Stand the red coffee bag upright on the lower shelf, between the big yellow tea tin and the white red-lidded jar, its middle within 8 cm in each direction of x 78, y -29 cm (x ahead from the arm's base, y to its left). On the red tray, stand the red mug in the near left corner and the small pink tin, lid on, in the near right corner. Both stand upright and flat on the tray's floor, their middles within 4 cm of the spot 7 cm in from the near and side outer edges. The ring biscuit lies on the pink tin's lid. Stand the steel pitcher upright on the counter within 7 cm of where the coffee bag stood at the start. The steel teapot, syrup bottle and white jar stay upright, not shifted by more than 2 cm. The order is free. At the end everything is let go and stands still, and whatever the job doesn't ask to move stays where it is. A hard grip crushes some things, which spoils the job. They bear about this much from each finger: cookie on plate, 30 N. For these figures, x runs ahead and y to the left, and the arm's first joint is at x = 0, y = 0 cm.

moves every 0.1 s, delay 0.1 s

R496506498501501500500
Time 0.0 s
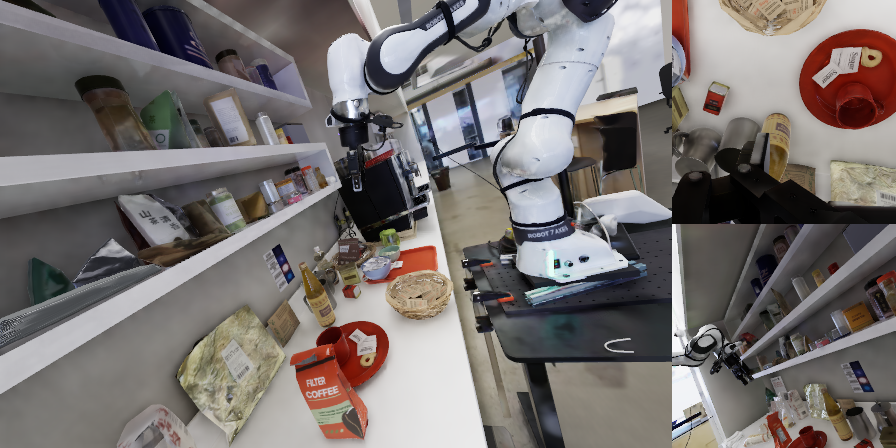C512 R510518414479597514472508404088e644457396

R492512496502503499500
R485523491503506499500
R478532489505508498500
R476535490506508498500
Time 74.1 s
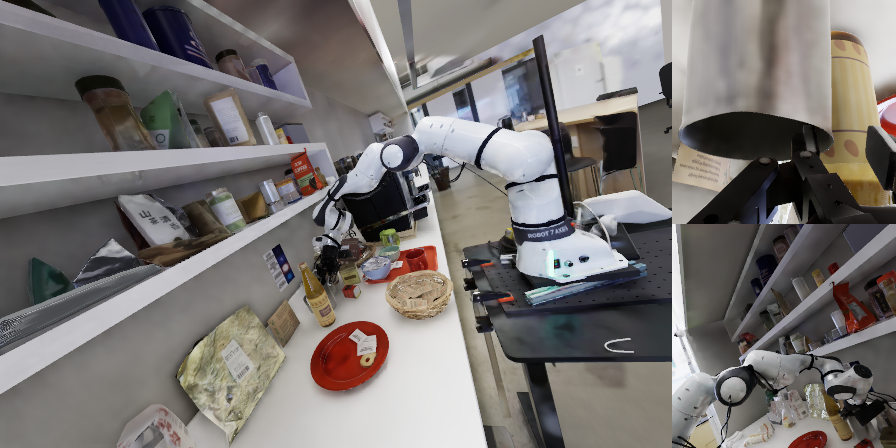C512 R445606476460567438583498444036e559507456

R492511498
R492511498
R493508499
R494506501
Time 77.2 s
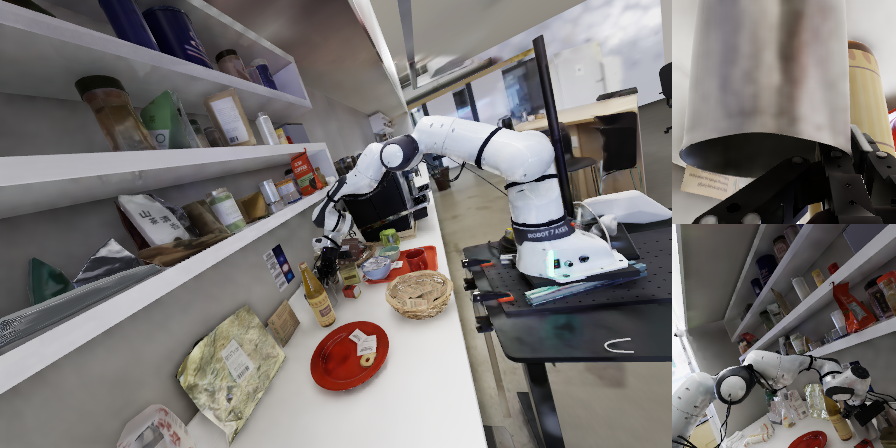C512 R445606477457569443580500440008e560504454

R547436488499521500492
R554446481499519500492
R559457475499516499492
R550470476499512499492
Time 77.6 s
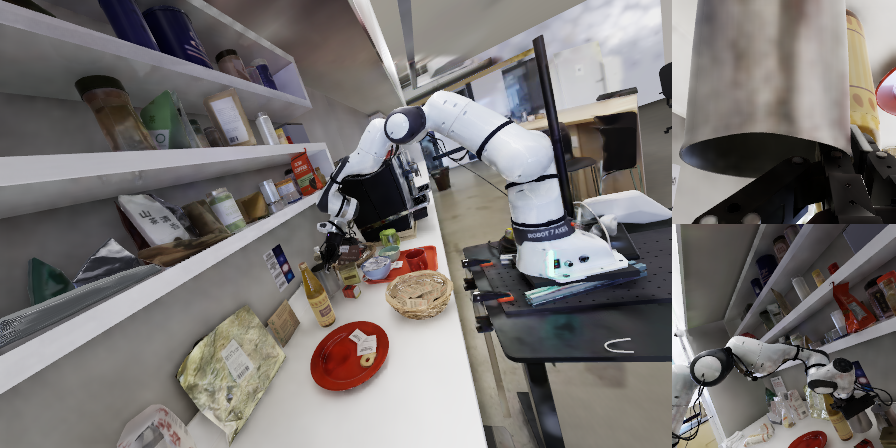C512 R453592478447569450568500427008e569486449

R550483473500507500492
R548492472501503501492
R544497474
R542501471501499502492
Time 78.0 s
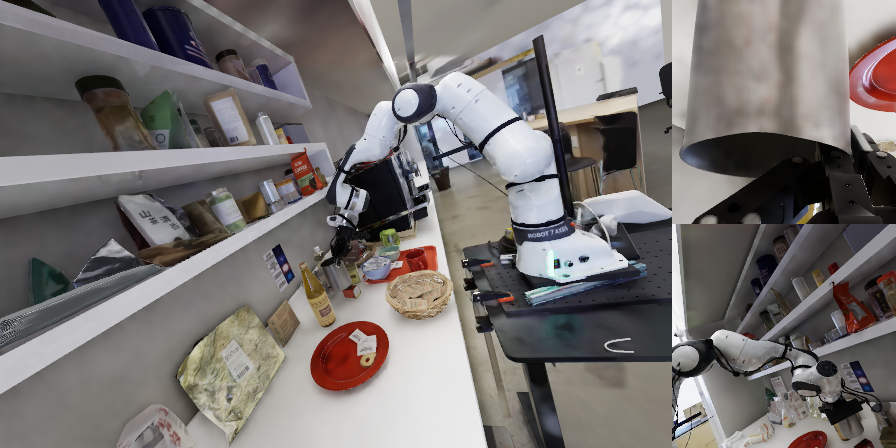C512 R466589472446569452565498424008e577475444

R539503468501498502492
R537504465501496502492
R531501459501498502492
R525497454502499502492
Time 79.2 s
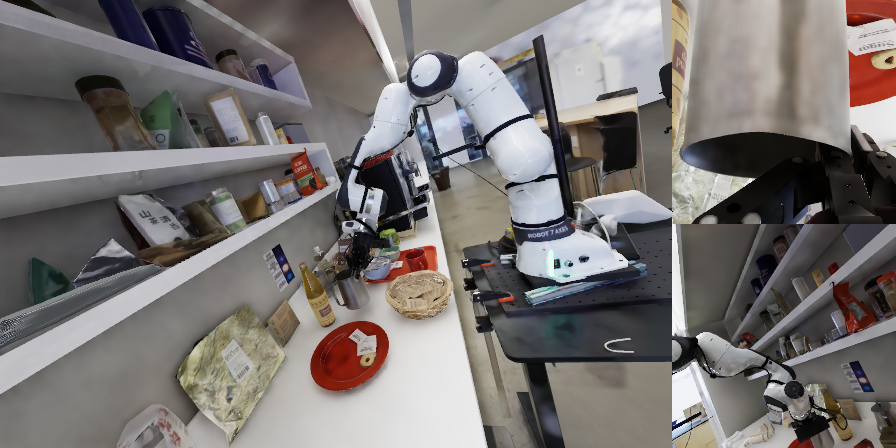C512 R480593438447568449568498427008e585464431

R500478466503506500492
R500479464503505500492
R498478463502505499492
R496478460501505499492
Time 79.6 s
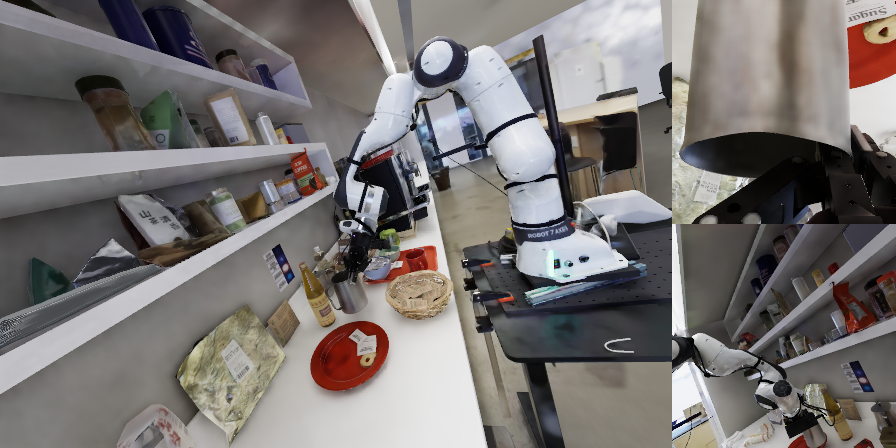C512 R477589426445568451566499425008e586462425

R498481468501504499492
R498483466502502500492
R497485464502501500492
R496485458502500500492
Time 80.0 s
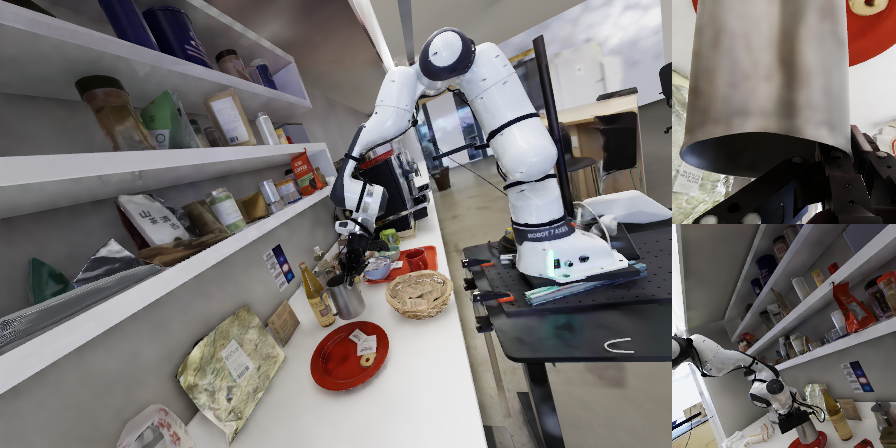C512 R474586415446568450567499425008e587461421

R497487466
R495488465501498500492
R494490463501496500492
R491491459501493500492
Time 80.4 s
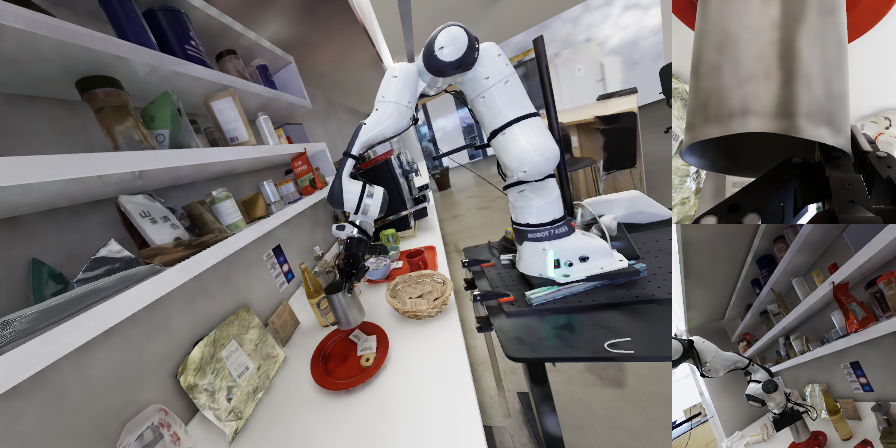C512 R473585404449568448570499429008e586460419

R491493468501495500492
R489497466501492500492
R488502464501490500492
R487505461501488500492
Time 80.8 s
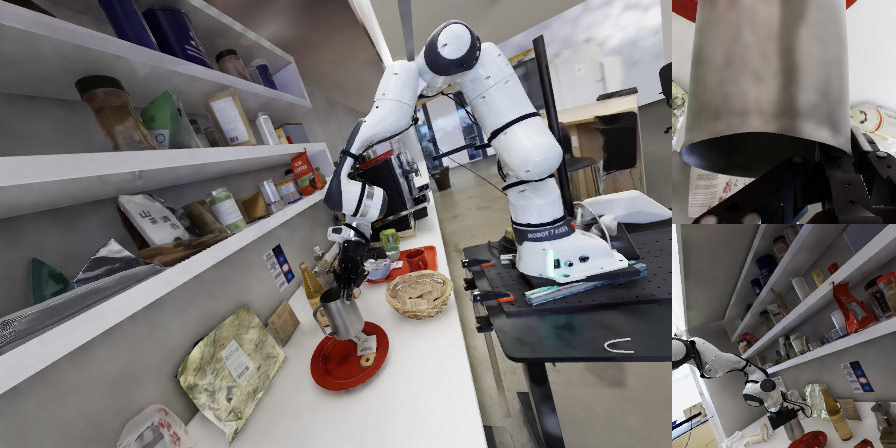C512 R472584393453568444577500436008e584461417

R487508456500485500492
R487510453500482499492
R487508459499484499492
R486509459499483500492
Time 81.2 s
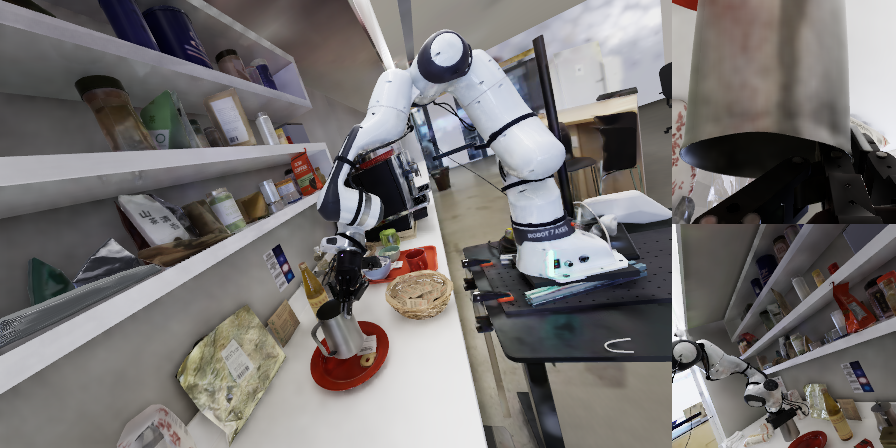C512 R471588381464570438587500450008e578465418

R486510458498482500492
R487507465498486500492
R487509463499484500492
R487510461499482500492
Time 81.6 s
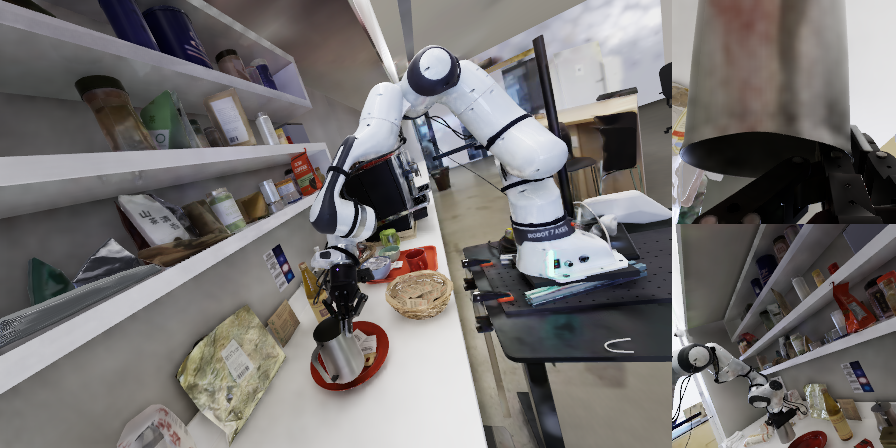C512 R469593370477569432595500468008e571470419

R488506468499486500492
R486509466499485500492
R487510467499484499492
R488507472499487499492
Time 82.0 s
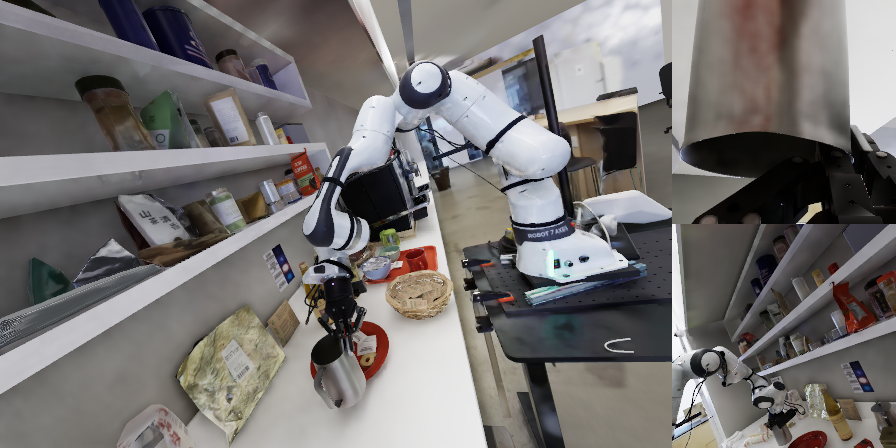C512 R468598360490570429599500486008e564476419

R488510476498490499492
R489511481498492500492
R490511485499494500492
R490507488499496500492
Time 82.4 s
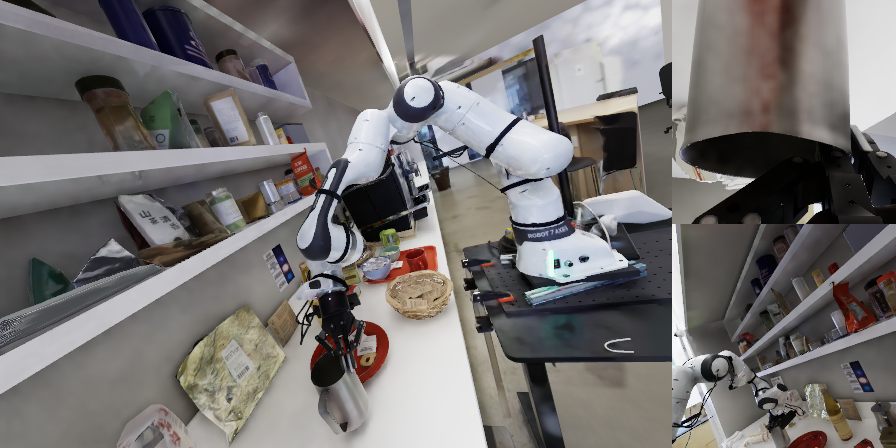C512 R467603354499569428600499498008e557482418

R491505491
R492502493
R493501494
R493500495
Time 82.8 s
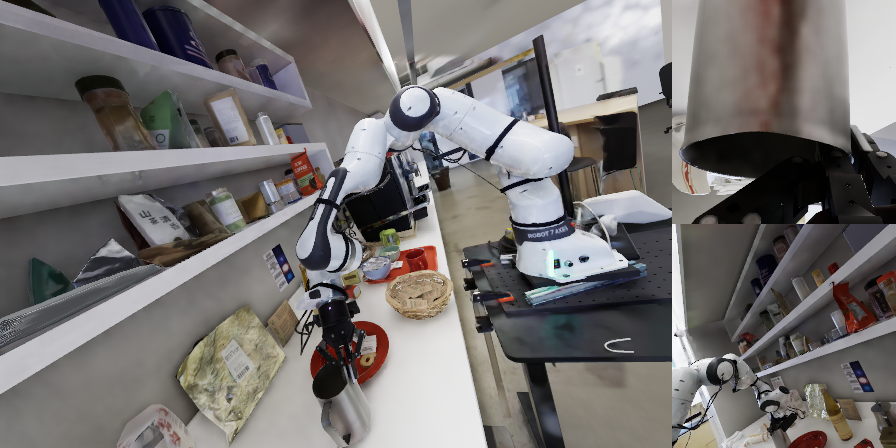C512 R466608352502569428600498501008e554486418

R494501495
R494500495
R494500495
R494499495
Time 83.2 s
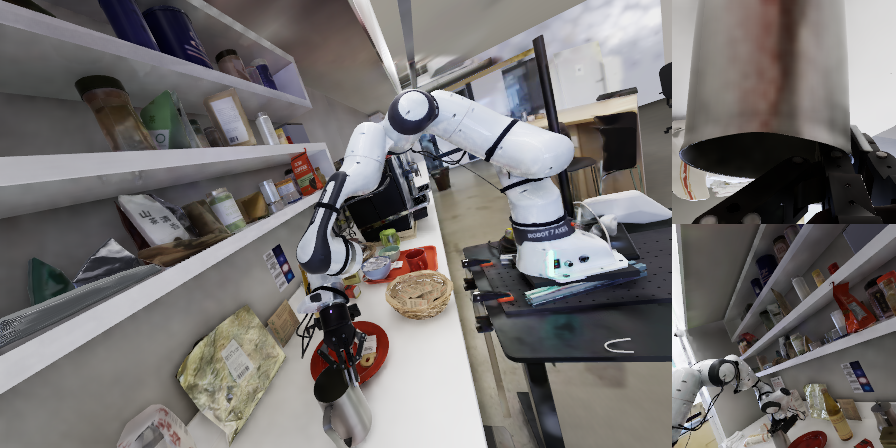C512 R466609352502569427600498501008e553488418

R494499495
R494498495
R495498495
R495498496
R495498496
R495498496
R496498497
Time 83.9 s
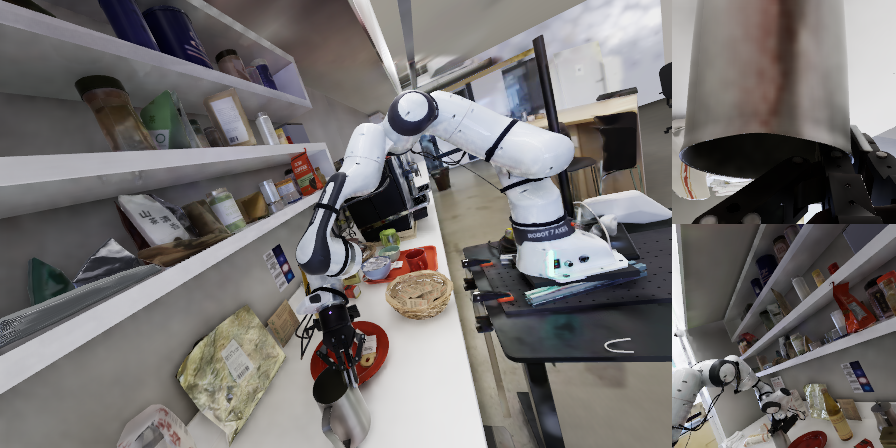C512 R466610352502569427600499501008e553488418

R497498498
R498498499
R499498500
R499498500
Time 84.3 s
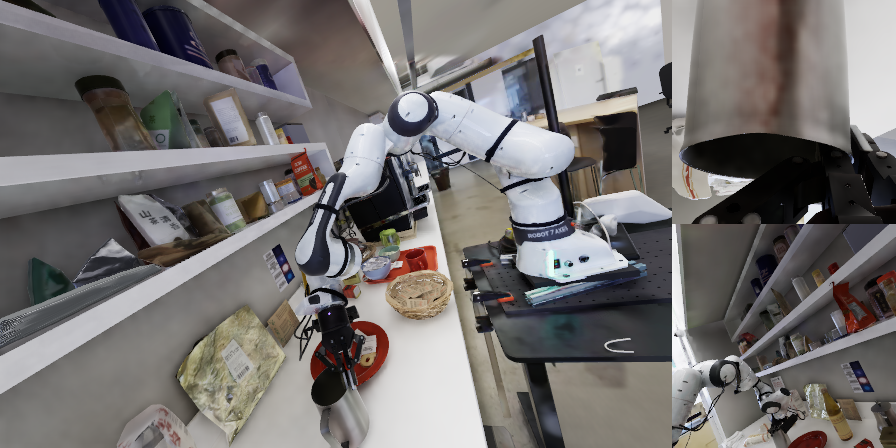C512 R465610351502569427600499501008e553489417

R500498500
R500498500
R501498500
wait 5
R501499501500499500528
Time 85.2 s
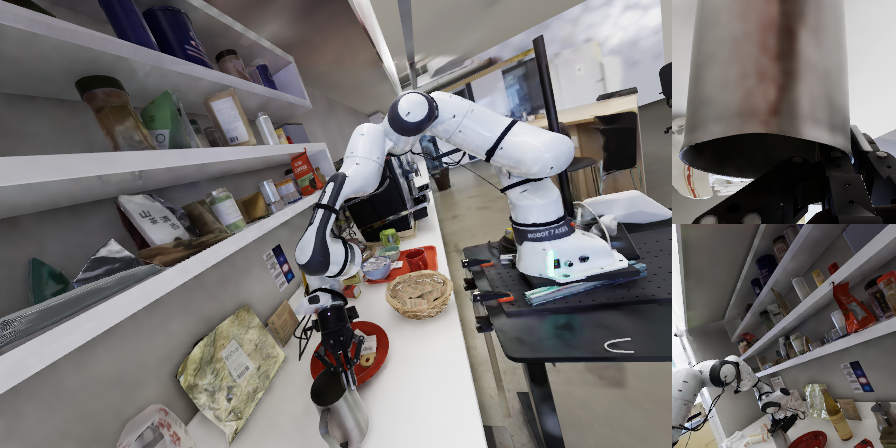C512 R465609351501569427600500501008e553489417

R501499501500499500528
R501499500500499500527
R502500501500499500519
R503501501500499500510
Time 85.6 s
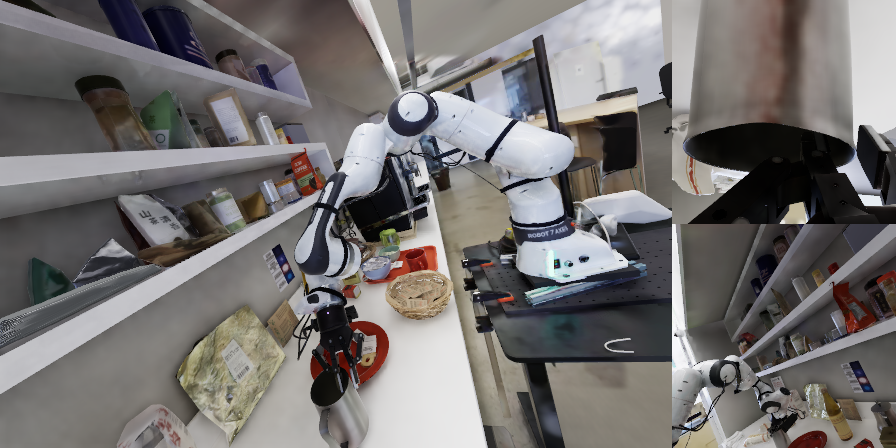C512 R464609351501568427600500501030e553489418

R503502501
R503502501
R503502501
R503502501
R503501501
R503501501
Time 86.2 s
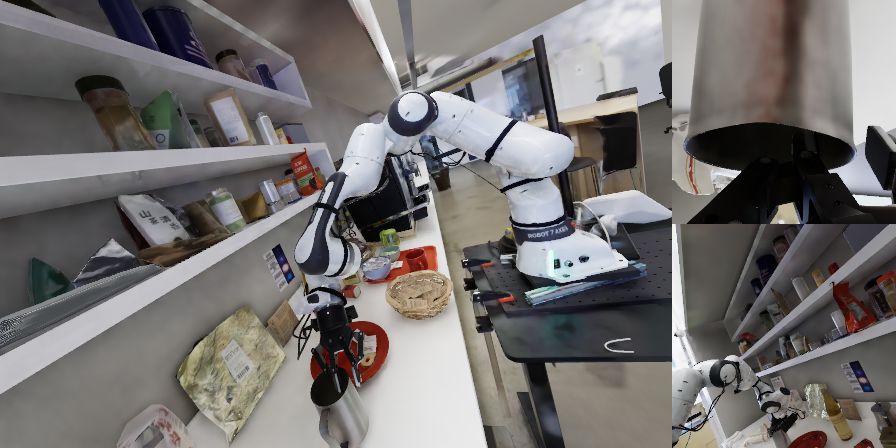C512 R464609351501569427600500501036e553489418

R503501501
R502501501
R501496503
R500490506
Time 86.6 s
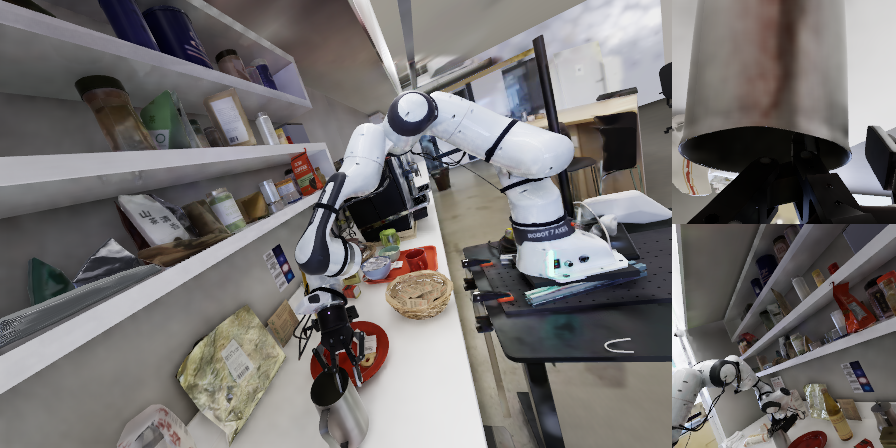C512 R465609351501568427600500502036e553488418

R500480513502502499500
R500470518503504499500
R502468519506509499500
R505470519509514498500
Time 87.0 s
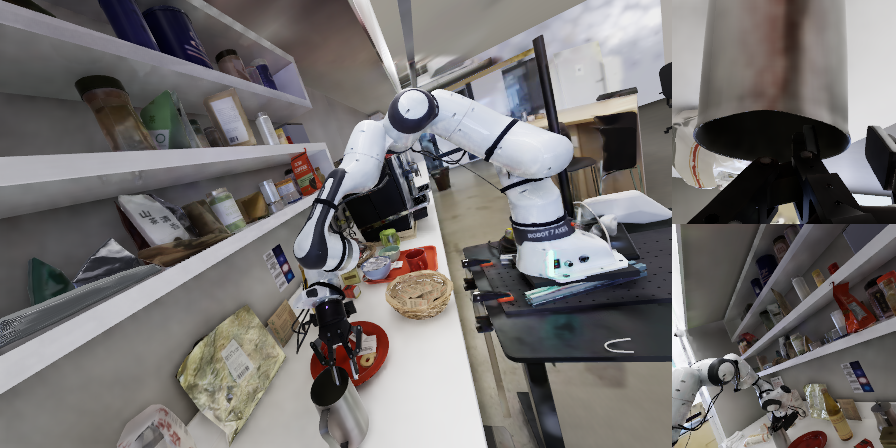C512 R464605354500569427600501501036e555486419

R507477516513518497500
R508483513515522496500
R508488511515524496500
R508490510515526495500
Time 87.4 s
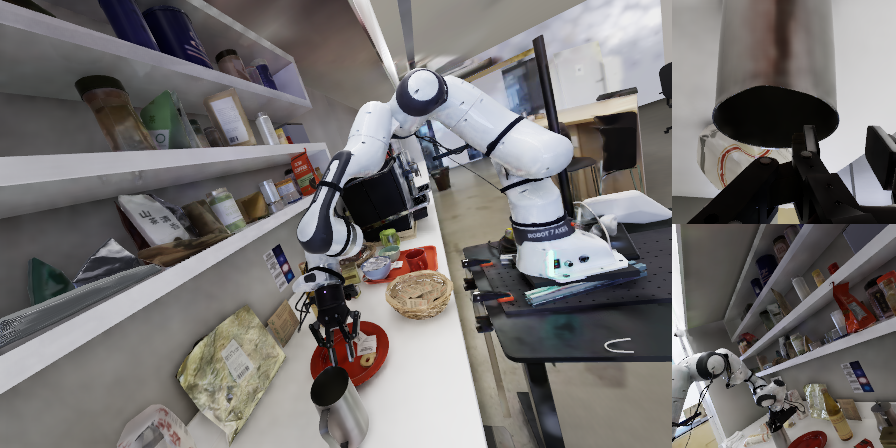C512 R465599359492576435599498486036e561478416

R507492512515526495500
R506493514514527495500
R505495517514526494500
R505497518513526494500
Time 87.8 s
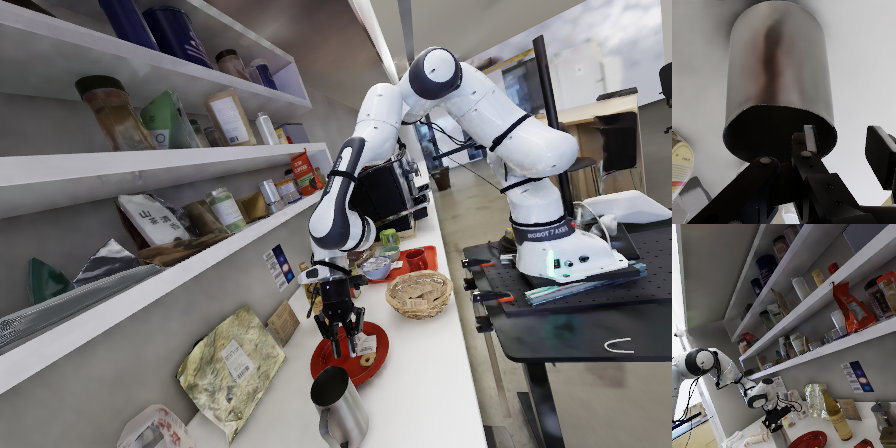C512 R466598363484585449593496463036e567472410

R504499519512527493500
R504501519511527493500
R503503519511527493517
R502504519510527493517
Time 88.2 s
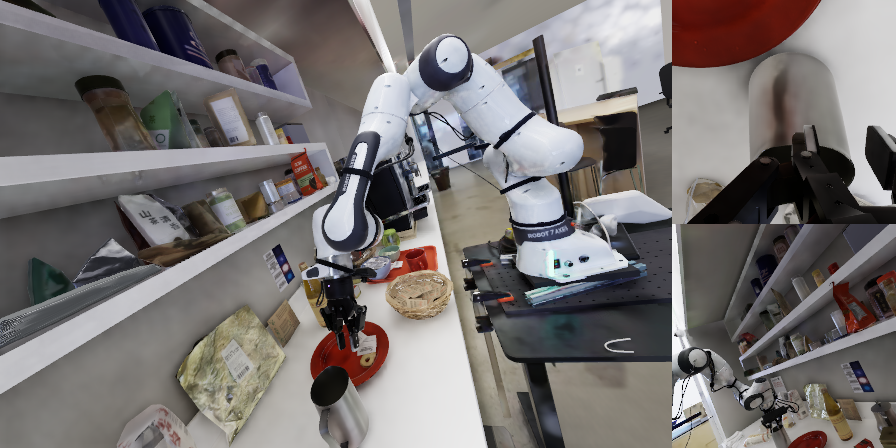C512 R468600369481592464581494442037e570469405

R501506518509528494515
R500507518508528494506
R500509518507528494500
R499511517507528495500
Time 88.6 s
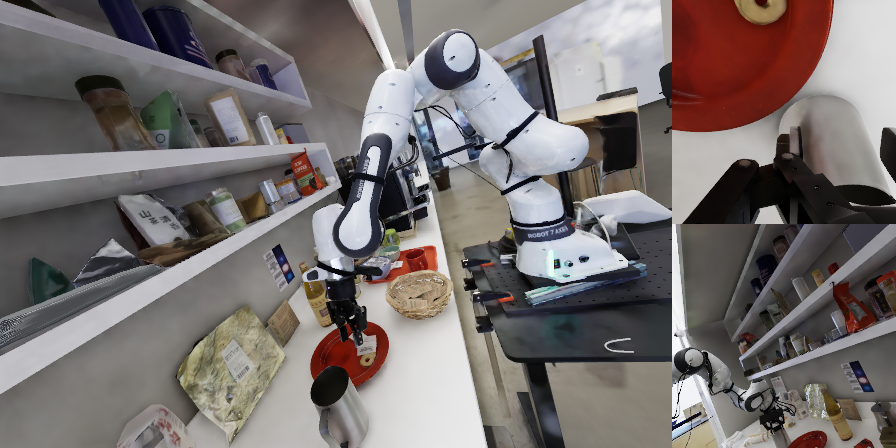C512 R470603376482596478563494423053e571469400

R498513516506528494500
R498516514505528494500
R497518513505528493500
R496519513505527493500
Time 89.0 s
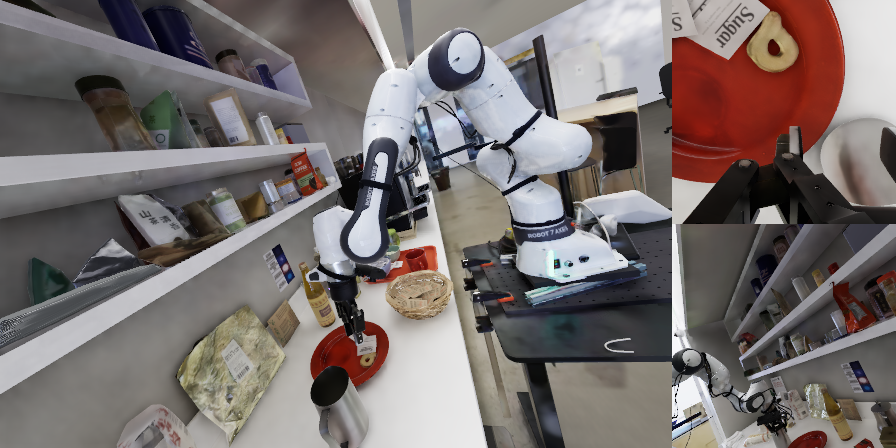C512 R471606382485598488540495408053e571470396

R493519512504527493500
R490519511504528494500
R489520511504528494500
R488520510504528494500
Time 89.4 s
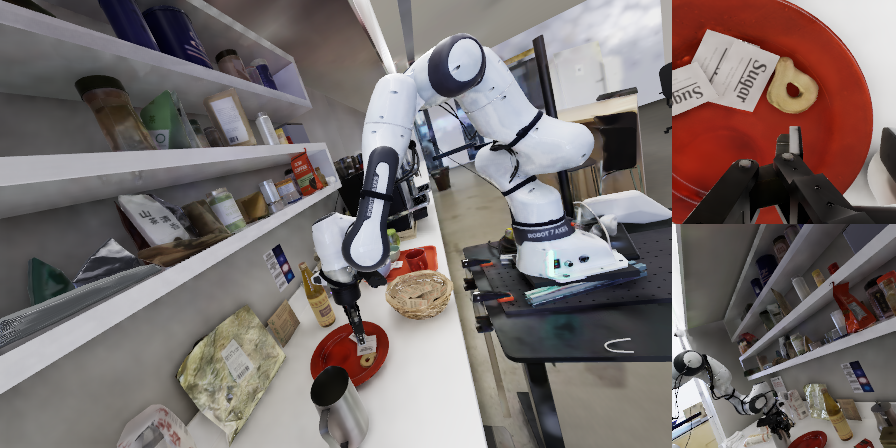C512 R473611388491599495513496401053e568472393

R488521509503527493500
R488523508503526494500
R487523505502520495500
R487523501502515497500
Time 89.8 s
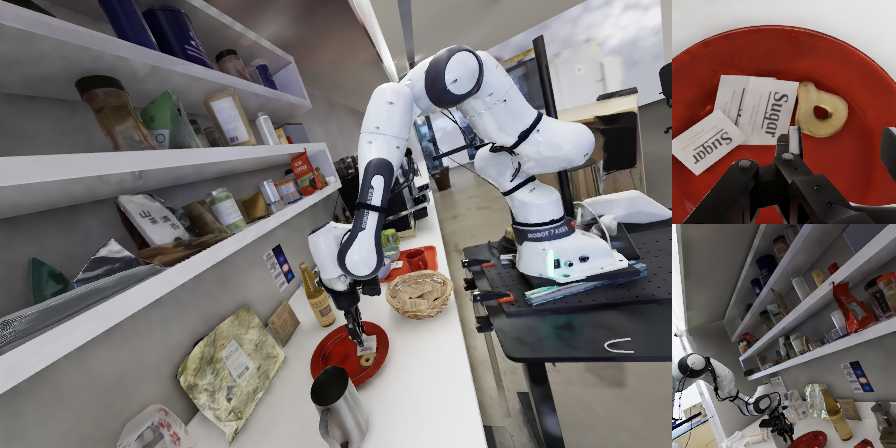C512 R474617393498600499488498401053e565476391

R487521497501511499500
R487518494500509500500
R488514493500507500500
R487512493500505501500
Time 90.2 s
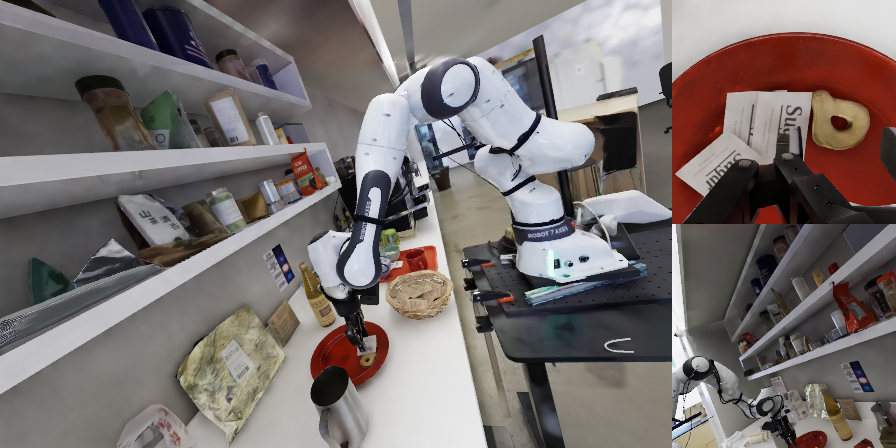C512 R474622395501600500479500402053e561480390

R488511493500504501500
R488512492500504501500
R488512492499504501500
R487510492499504502500
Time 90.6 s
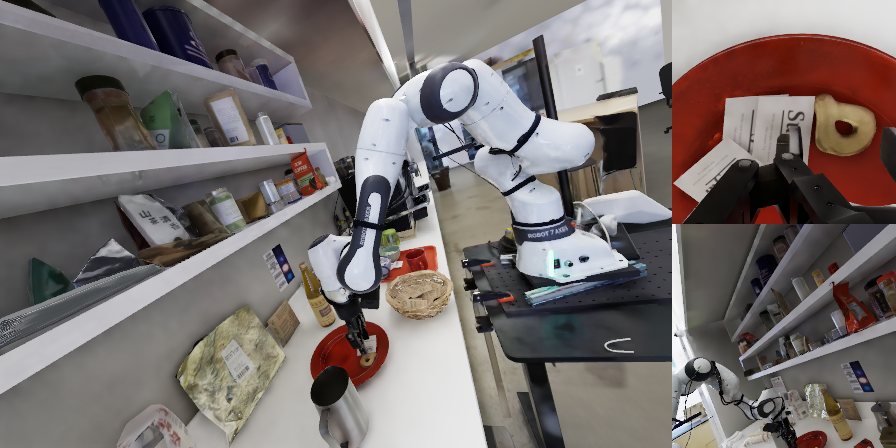C512 R474625395502600501477501403053e560482389

R487507492499503502500
R487505492499503502500
R487504491499503502500
R488503491499503502500
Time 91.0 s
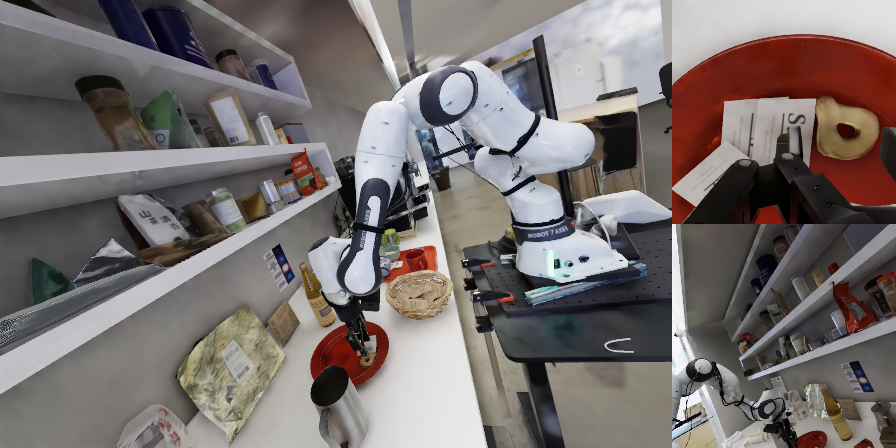C512 R474626396502600501477501403053e559483389

R488504492499503502500
R490504492
R493504494
R496503497
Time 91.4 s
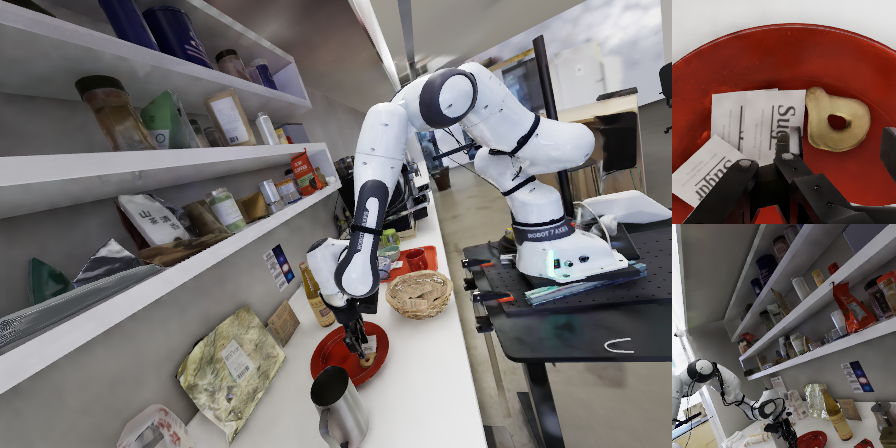C512 R472627394501600500475500403053e558484389

R498501499
hold
hold
R501498500
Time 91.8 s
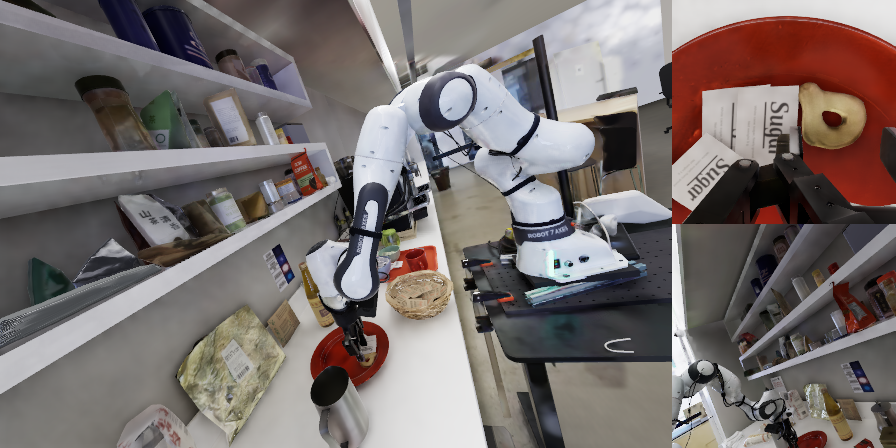C512 R471627393501600500474500403053e558485388

R501498500
R501498500
R502498500
R502498500
R502498500
R502498500
R502500501
R502502502
R503507502
R503511502
R503511502
R503514501
R502515500
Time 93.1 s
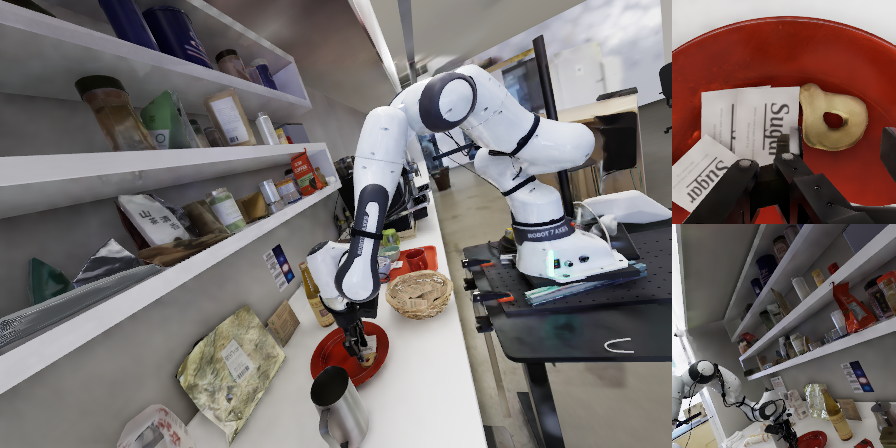C512 R471629393501600500474500403053e557485388

R502515500
R501513500
R501512501
R500512501
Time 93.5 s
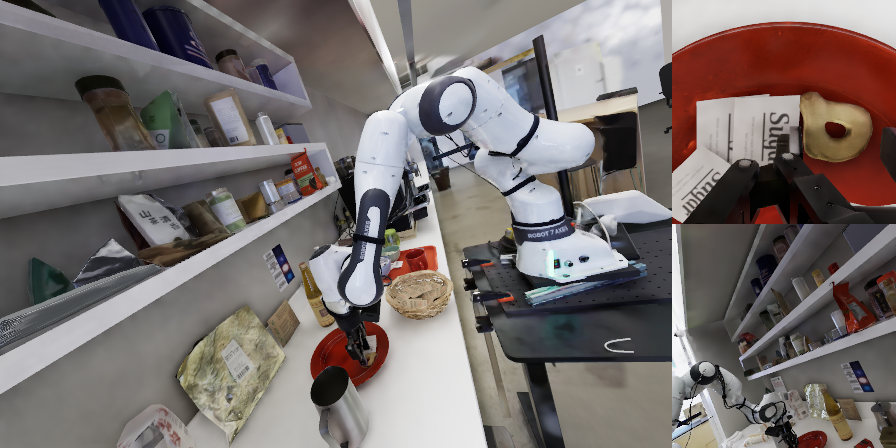C512 R471631393501600500474501403053e556487387

R500511501
R499510501
R499508501
R498507501
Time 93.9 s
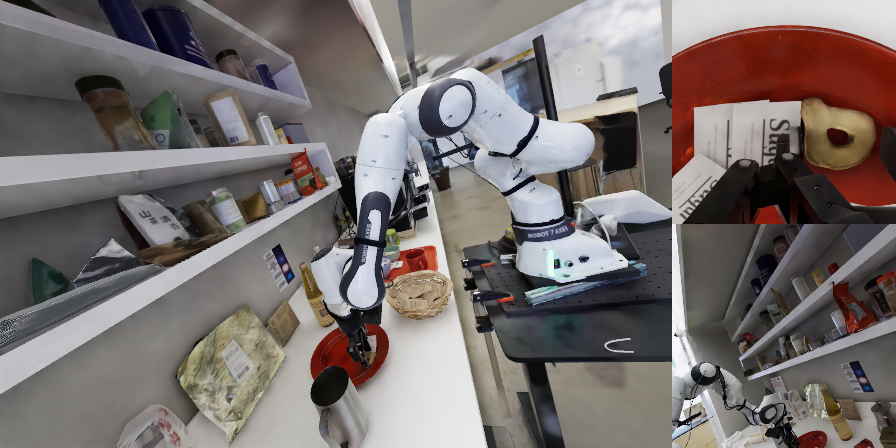C512 R472633393501600501474501404053e556487387

R498506501
R498505501
R498505501
R498504501
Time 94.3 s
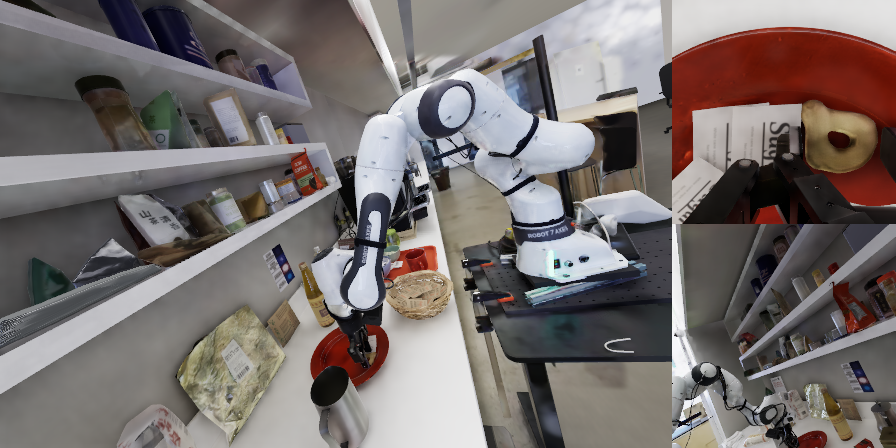C512 R472634393501600500473501404053e555488387

R497502500500500500492
R498501500500500500492
R499500499500500500494
hold
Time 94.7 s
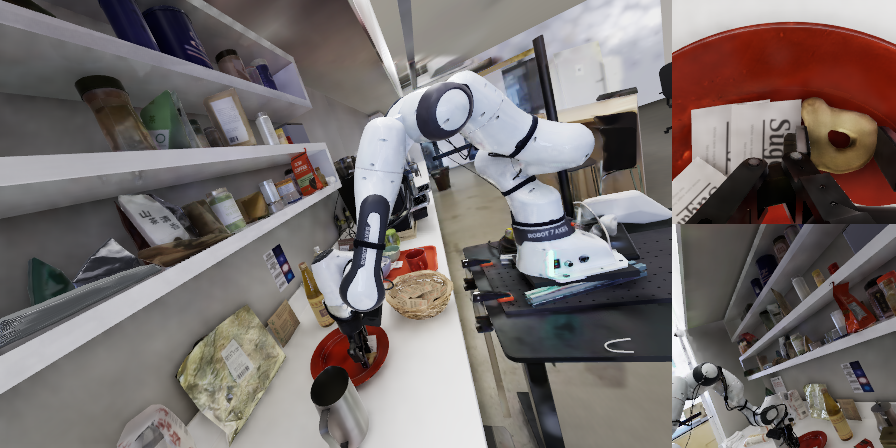C512 R471635394501600500473500404045e555489388

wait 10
R501498500
R501496500
R501492500
R501488500
R501483500
R501479500
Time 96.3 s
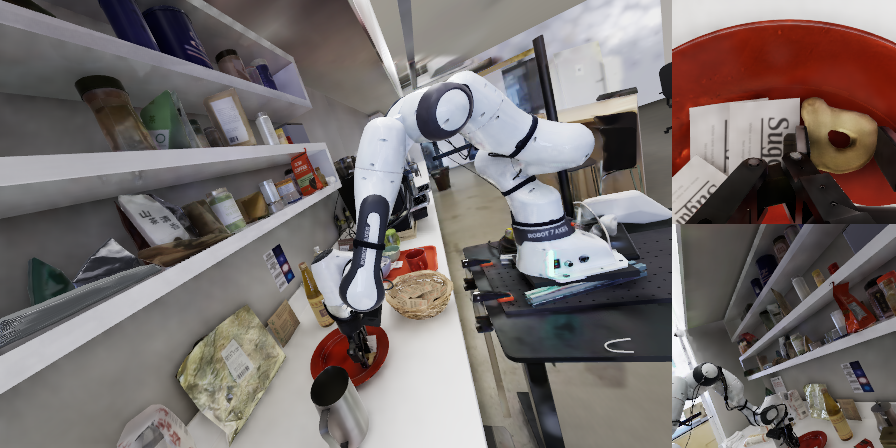C512 R471634393500600500473500404045e555488388

R502479500
R504481501
R505485502
R506488502
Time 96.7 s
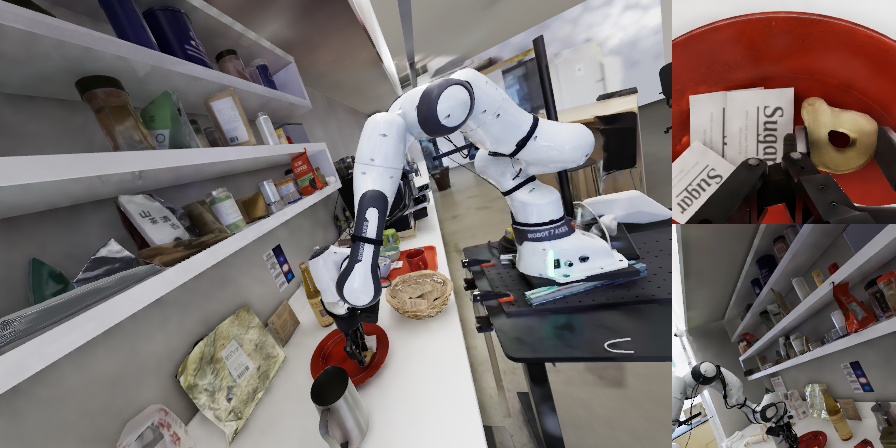C512 R470631393500600499473499404045e556487388

R506490503
R507491503
R507491503
R507491503
R506492502
